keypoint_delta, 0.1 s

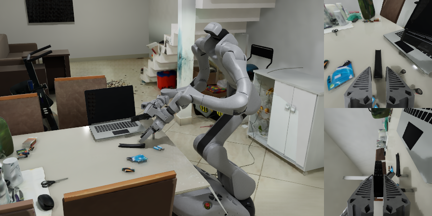R -104 701 1783, -32 0 -95, -1 100 0, 34. L -118 788 1629, -68 74 4, 8 1 100, 54. Camera 843, 0 34 94, 100 0 0

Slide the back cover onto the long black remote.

R500500500500534500501466500 L501501501502500506501501497
